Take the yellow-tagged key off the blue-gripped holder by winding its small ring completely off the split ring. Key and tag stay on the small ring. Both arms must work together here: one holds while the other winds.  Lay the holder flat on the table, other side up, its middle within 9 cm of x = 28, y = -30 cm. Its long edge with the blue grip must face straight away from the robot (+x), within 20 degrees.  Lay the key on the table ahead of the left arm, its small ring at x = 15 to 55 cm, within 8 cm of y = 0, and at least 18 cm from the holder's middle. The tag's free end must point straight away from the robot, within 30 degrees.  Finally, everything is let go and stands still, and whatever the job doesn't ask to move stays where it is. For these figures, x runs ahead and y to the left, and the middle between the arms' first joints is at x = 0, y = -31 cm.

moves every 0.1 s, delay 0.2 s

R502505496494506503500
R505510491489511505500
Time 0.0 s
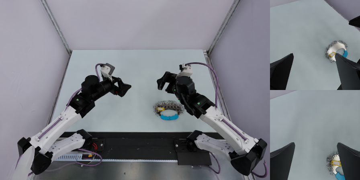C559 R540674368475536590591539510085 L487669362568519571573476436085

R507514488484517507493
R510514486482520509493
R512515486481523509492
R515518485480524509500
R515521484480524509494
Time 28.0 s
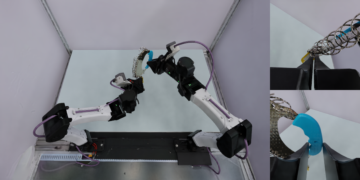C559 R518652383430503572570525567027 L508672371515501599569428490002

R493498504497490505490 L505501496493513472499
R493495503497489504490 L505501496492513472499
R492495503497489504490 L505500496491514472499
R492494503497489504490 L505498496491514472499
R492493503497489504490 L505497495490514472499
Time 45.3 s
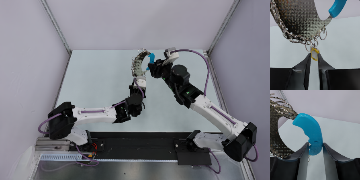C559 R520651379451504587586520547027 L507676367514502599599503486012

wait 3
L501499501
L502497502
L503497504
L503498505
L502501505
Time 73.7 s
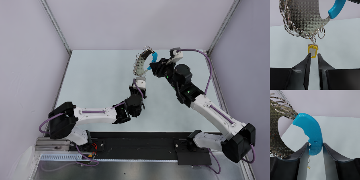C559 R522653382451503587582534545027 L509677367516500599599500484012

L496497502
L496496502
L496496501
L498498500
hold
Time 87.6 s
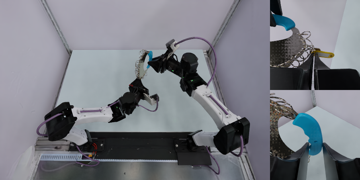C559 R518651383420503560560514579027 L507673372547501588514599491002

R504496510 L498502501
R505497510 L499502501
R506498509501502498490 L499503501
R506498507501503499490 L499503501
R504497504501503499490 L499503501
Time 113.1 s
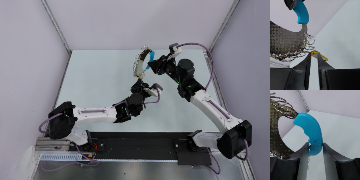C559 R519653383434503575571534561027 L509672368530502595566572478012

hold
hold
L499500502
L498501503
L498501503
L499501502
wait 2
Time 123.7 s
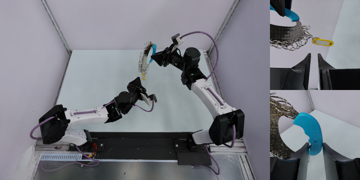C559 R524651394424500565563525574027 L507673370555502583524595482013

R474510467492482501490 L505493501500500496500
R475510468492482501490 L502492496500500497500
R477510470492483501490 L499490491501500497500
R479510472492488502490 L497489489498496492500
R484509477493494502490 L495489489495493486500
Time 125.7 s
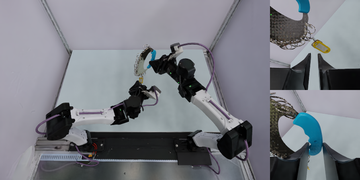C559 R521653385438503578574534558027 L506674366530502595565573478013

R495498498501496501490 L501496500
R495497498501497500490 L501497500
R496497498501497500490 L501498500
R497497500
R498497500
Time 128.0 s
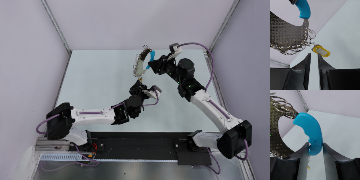C559 R520653384435503576572535560027 L507673366530501595566572478013

L500504507495494485500
L499504508495493484500
L499504508495493484500
L498503508495493483500
L497502506496494487500
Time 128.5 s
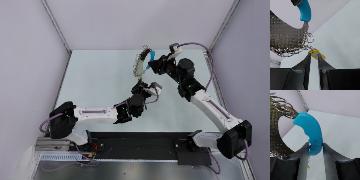C559 R520653384435503576572535560027 L510673367527501596577560478013

L495502506497495491500
L494503505498496495500
L494504505498497498500
L494504505498497499500
L494504505499497500500
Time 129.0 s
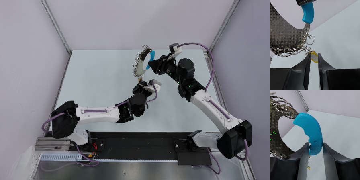C559 R520653384435503576572535560027 L511673367523501597584550479013

L494504504
L496503503
L498503501
L499503500
hold
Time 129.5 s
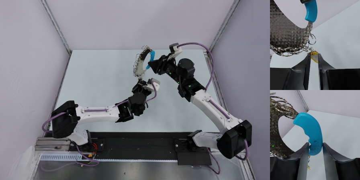C559 R520653384435503576572535560027 L510673368521501598585548481013

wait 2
L499501500498501501500
L499501501496501501500
L499501501494502501500
L499497501493502500500
L500494500495503499500
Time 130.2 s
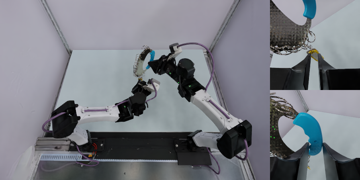C559 R520653384435503576572535560027 L509675369520504598584550481013

L500492499497503498500
L500491498499503497500
L500488498500502496500
L500486498501502496500
L500485498502501496500
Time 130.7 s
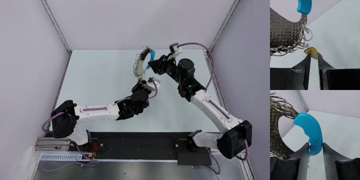C559 R520653384435503576572535560027 L509677369521511597582552477013

L500485498502501496500
L500489499501501496500
L501494499
hold
L501502500
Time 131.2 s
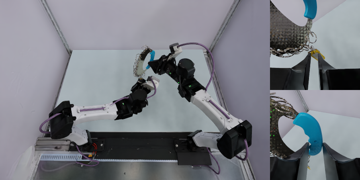C559 R520653384435503576572535560027 L509674369522509597584549477013

L501502500
L501502500
L501502500
L501502500
L501502500
L501502500
L500502500
L500502500
L501502501
L502502501
L502502501
L502502501
L502502501
L502502501
L502501501
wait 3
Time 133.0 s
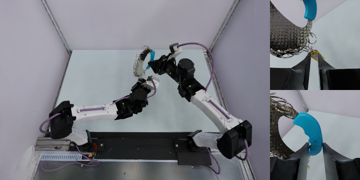C559 R520653384435503576572535560027 L509674369522509597584549476013

hold
hold
L500500500501500500488
L499500500501500500488
L499500500500500500494
L498501500
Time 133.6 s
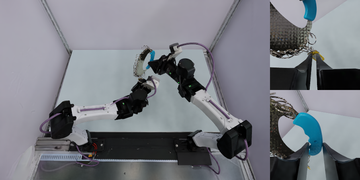C559 R520653384435503575572535561027 L510674369523509597584548476005

L497501500
L497501500
L497501500
L497501500
L497501500
L497501500
L497501500
L497501500
L498501500
L498501500
L498501500
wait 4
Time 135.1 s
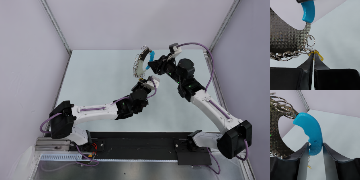C559 R519653383434503575571535561027 L510674369523509597584548476002

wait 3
R502499503501499500490 L500500500503503507499
R503498505501498500490 L499500500506506513499
R504497506501496499490 L499500500509508519499
R505497508501494499490 L500500500510511521499
R505496509502494498490 L502499500511511522499
R505496509503494498490 L502499500511511522499
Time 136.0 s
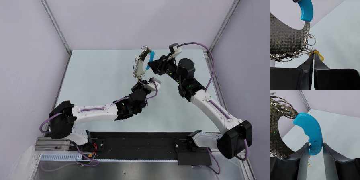C559 R519653383433504574570535562027 L509674369525508597577559475002

R505496508504494498490 L502499499511510522499
R505497508504494498490 L501500499512510522499
R505496508504494498490 L501499499512510522499
R505495508504495498490 L500498499513510521499
R505495508505494498490 L501497499512510520499
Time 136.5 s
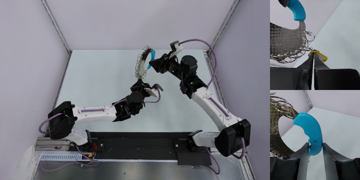C559 R521653385428504569566534567027 L509674370534505594556580476002

R505495509506494498490 L500498499512510519499
R504496510506493497490 L501498499511509519499
R504496510507493497490 L500499499511509519499
R504495511507493497490 L500498499511509519499
R504495510508493497490 L500498498512509518499
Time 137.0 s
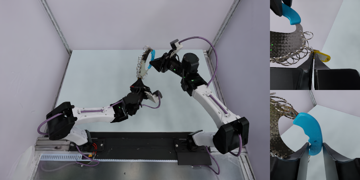C559 R521654385423505564561532572027 L509674370542503591531593482002

R504495510507495498490 L501498497509507513499
R505495509507498498490 L501498497506506507499
R506495508506500499490 L502499497504504503499
R506495508505500499490 L501499497503503500499
R506495508505501499490 L501499497502503499499
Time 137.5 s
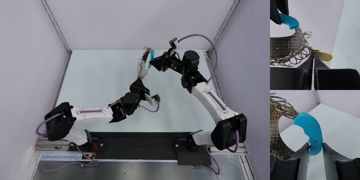C559 R521654386419505558557530577027 L508673371548503588513599489002

R506496508504501499490 L501499497501502499499
R505497508504502499490 L500500497
R506497508503503499490 L500500498
R506497508503503500490
R505497507502504500490
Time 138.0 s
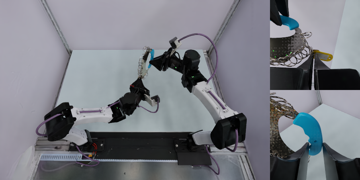C559 R521653386417504555554528579027 L509673370549502587512599491002

R504498506502503500490
R504498505502503500490
R494504495497498501490
R485512486493493501490 L503498500
R485514485491492501490 L504498500
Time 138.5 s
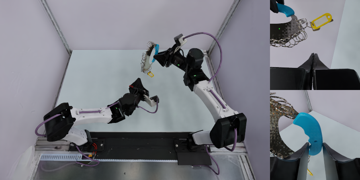C559 R526649392423499564562520575027 L508673370549502587512599491000

R487514487492493500490 L503498500
R491513489492495500490 L503497500
R495512492493496500490 L503497500
R497509495495497500490 L503497500
R499506497497498500490 L503497500
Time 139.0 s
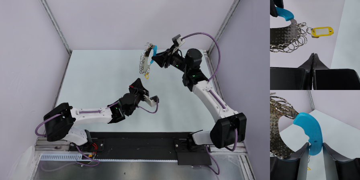C559 R524650390421500561560522577027 L507674370548503587512599491000

R500505498 L502496501
R501504500 L502496501
R501502500 L502497501
L502498500
R501498501
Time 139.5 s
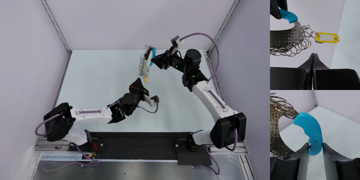C559 R523653389419503559558526578027 L508673370549502587512599491000

R501498501
R501498501
R501498501
R501498501
R501498501
R500498501
R500498500
R499500501496505496490 L500506499498498496514
R499503501492508491490 L499512497495496492512
R498507503488512487490 L499516497493493488511
R499508506487515485490 L497517496492492485500
R502516509486517484490 L496516495492490484500
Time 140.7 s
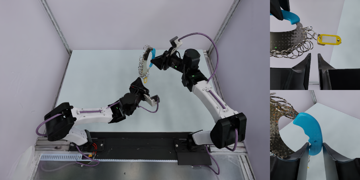C559 R522654388421509561560528575027 L508675370548503588515598488013

R505527512483519483490 L495515496493489483500
R508533513481520483490 L494515496493488482500
R509531511481520483490 L495515497493488482500
R510526509482521485490 L495513498493488482500
R511522507483521486490 L496511498494488481500
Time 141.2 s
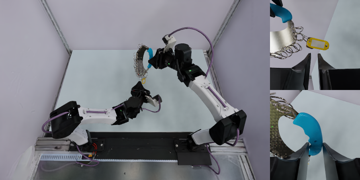C559 R520658390435531569576528559027 L509682368541505591531593481013

R512520506483521489490 L497509498495488481500
R512520505482522490490 L498509499495488480500
R513520503482522491490 L498508499495488481500
R513520501482522492490 L498508500495488480500
R513519499483522493490 L498507501495488481500
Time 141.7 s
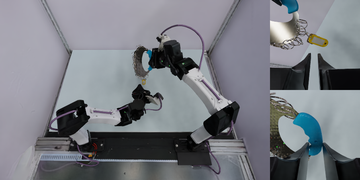C559 R522666393456553572590525536027 L509687368531506595550584479013

R514518498484523494490 L499509501495488481500
R514517497484523495490 L499509502496488482500
R514516495485522496490 L499510501496489483500
R512511495489517496490 L497509500497491488500
R512510494490516497490 L497507500497492489500
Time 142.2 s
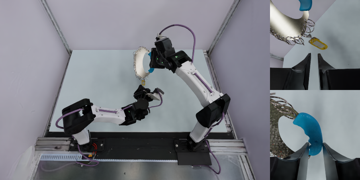C559 R524672394476569568597523511027 L511690369521505598570569481013

R511508493491516497490 L497506500497492490500
R510506494492515498490 L498507501497492491500
R510507494493517497490 L498508501497491491500
R511507492493517497490 L497510502497491491500
R510506492494516497490 L496509501497491492500
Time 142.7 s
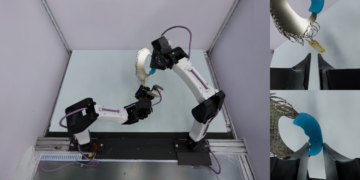C559 R527675393488577563597522492027 L512690370514505599582556485013

R509504494496512497490 L495508500498493496500
R508502496497508497490 L494507500499495499500
R507501498498505497490 L494507499499496502500
R505500499499504497490 L494506499499497503500
R505500499500503497490 L494506499499497503500
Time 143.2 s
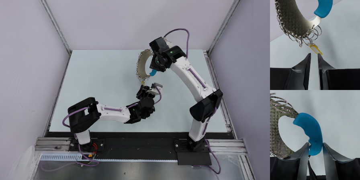C559 R528677391495580560595521479027 L513691371509506599588547489013

R505500499500503497490 L495505499499498503500
R503501499 L496504499
L498503499
L499502499
L499502499
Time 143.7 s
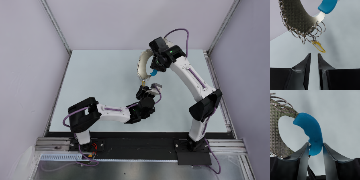C559 R530677391499580560595519476027 L512692371507507600587548491013

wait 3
L501500501500502499500
L502499502500504498500
L502497504499507497500
L503496505499508496500
L503495506499509495500
L501491508499509494500
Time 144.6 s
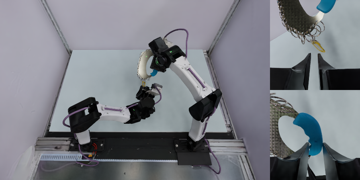C559 R530677391500580559595518475027 L512693370509507599587549488013

L500488510499509493500
L500487510499509493500
L500489507499507494500
L499492504499505496500
L498494502500503497500
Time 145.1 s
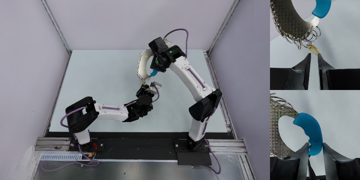C559 R530677391500580559595518475027 L514692373518509598587545480013

L497494502500502498500
L496493502
L495493502
L495493502
L497494501
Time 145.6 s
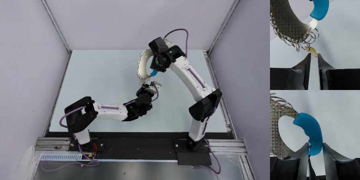C559 R530677391500580559595518475027 L515692373521510597587544477013

L499497501
hold
hold
hold
hold
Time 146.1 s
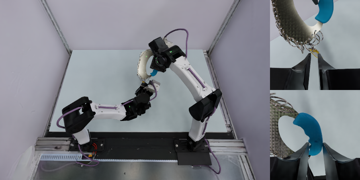C559 R530677391500580560595519475027 L514690374522509597588542477013

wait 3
L499500502
L499499503
L500498504
L501498504
L502498503
L503497502
L503497501
L503497501
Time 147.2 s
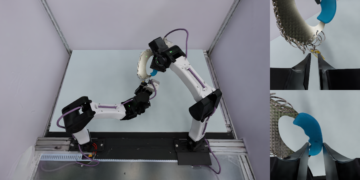C559 R530677391500580560595519475027 L513690375521509597588542477013

L503497501
L503497501
L503497501
L503496501
L503496501
L503496501
L502497501
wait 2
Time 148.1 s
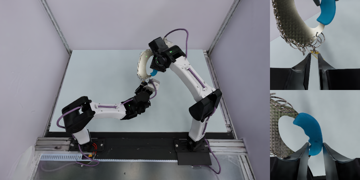C559 R530677391500580560595519475027 L514690375521509597588542477013

hold
hold
hold
L500502501
L501502502
L501502502
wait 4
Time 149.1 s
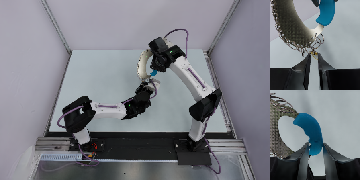C559 R530677391500580560595519475027 L514690375522509597588542477013

L500499500500500500488
L500499500500500500488
L500500500500500500494
hold
hold
hold
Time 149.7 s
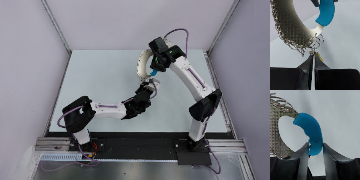C559 R529677391499580560595519476027 L514690376522509597588542476003

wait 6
R499495501505495500490 L499497499502502505499
R496490502510489500490 L498495498504504510499
R495486502515485501490 L496493498505506515499
R494478500518481502490 L496490497507508517499
R492473499520479503490 L495489496508508518499
R490471499520478504490 L493487495508508518499
R489472498520477505490 L491486495509507518499
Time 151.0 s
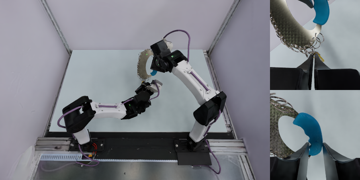C559 R529677393494573568597521487027 L514689376525509596579555474002

R489474499520477506490 L491483495509507517499
R490476500520477507490 L490482495510508517499
R489477501520477508490 L491481495511508516499
R490476504521478509490 L492480494511509515499
R491475505522479510490 L492479493512508514499
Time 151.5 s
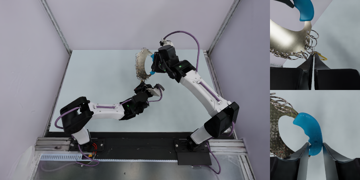C559 R526671390472558576595526516027 L513688375531510595561575472002

R492475505522479510490 L492479493512508514499
R492474504522479511490 L492478493512508513499
R493474504522479512490 L492477493513509513499
R494474504522479513490 L492476493513509512499
R494474502522478513490 L493476493514509512499
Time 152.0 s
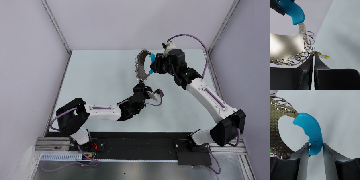C559 R524668389448540576585532541027 L511685374538509592539589475002

R494474500522478514490 L492476493514508512499
R494473497522477515490 L492478493514507513499
R494472496522477515490 L490480494514507513499
R497473496518483512490 L491483495511505508499
R498476498513489509490 L491485496508503504499
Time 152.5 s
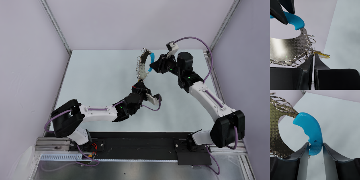C559 R522665390428518567568536564027 L511681373547507588518597483002

R499483500509495505490 L492489496505501500499
R500490501505497504490 L493494496503500499499
R501494502503499503490 L494497496
R502496502502499502490 L494498495
R502497503 L495499496
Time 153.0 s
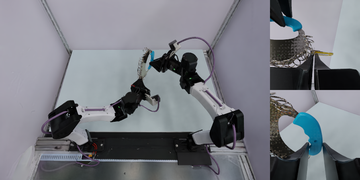C559 R521659389420505559557532575027 L510677373549504587511599489002

R503497503 L496499497
R504498504 L498499498
R505499504
R505500504 L499502499
R504500504 L498502500
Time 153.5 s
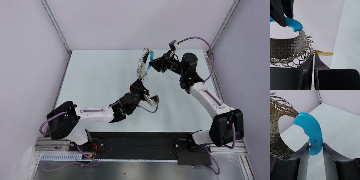C559 R520659388417503556554533578027 L509676372550502587513599491002

R504500504 L498502500
R504500504 L498502500
R504500504 L498502500
R503500503 L498502501
R503500503 L498502501
R503500503 L498502501
R503500503 L498502500
R503500503 L498502501
R503500503 L498502501
R503500503 L498502501
R503500503 L498502500
R503500503 L498502500
R502500503 L498502500
R502499503 L498502501
R502499503
R502499503
R502499502
R502499502
R502499502
R502499502
R502498502
R502498502
R502498502
R501497504502500500490 L500500500501502501499
R501496506503498499490 L500500500501503501499
R501494507503497499490 L500500500501505501499
R501491509505496498490 L501499499501506502499
R502487508506496499490 L501496500502506501499
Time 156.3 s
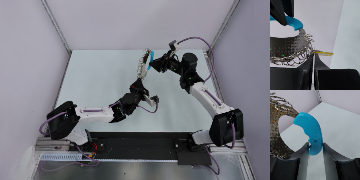C559 R520660388417504556554534577027 L508677372550502587512599490002

R503484507507498499490 L502493500502505500499
R504485506507499499490 L502494500502504500499
R504486506507500499490 L502495500502503501499
R504486506507500500490 L502495500502503501499
R504486506507500500490 L502495500502503500499
